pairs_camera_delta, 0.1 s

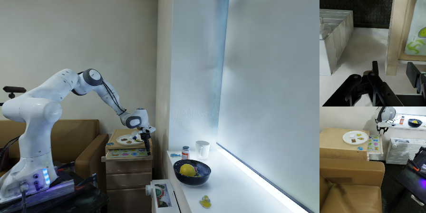R -85 353 1209, 16 98 14, -13 -12 98, 49. Camera 506, 0 -99 -13

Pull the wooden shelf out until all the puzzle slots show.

position x=+14 y=+21 z=+10 rotation rx=+0.5 ry=+0.2 rz=-1.0 grip=-1
